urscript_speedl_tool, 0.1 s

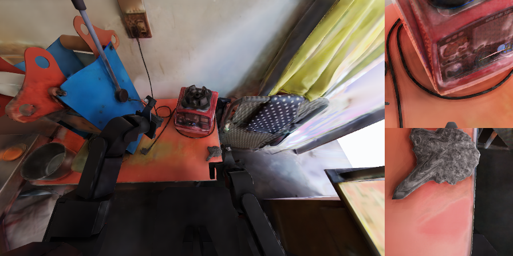R 139 562 133, -4 86 50, 100 0 10, 99. L -128 423 280, 46 64 62, 80 0 -60, 0. Base. Camera 1384, 0 86 50, 100 0 0

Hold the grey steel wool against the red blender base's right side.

speedl(in_tool([0.000, 0.000, 0.000, 0.00, 0.00, 0.00]), a=5) # right
rq_move(3) # right
speedl(in_tool([0.000, 0.000, 0.000, 0.00, 0.00, 0.00]), a=5) # left
rq_move(255) # left
set_base([0.049, -0.005, 0.00])
